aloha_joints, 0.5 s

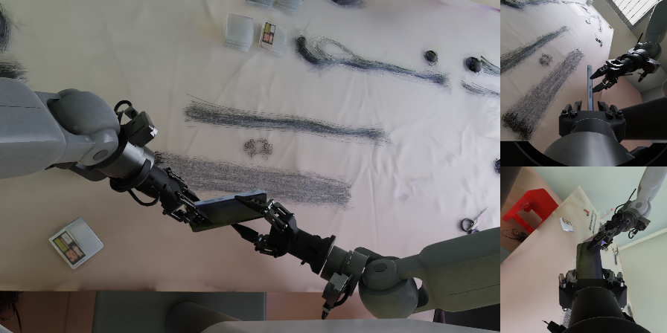R joints 9 36 -116 127 -5 -22 36, 253 13 133, 45 76 -46, 60 12 79, 72. L joints 146 34 -68 -108 -83 13 34, 246 78 137, -25 -75 -61, -75 -25 61, 45. Camera 133 218 850, 27 -29 -92, 1 -95 31
[2.546, 0.592, -1.181, -1.882, -1.440, 0.229, 0.601, 0.51, 0.158, 0.628, -2.033, 2.221, -0.088, -0.389, 0.624, 0.80]

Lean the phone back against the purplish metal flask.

[2.547, 0.590, -1.183, -1.883, -1.441, 0.227, 0.604, 0.00, 0.159, 0.627, -2.033, 2.220, -0.089, -0.387, 0.625, 0.34]
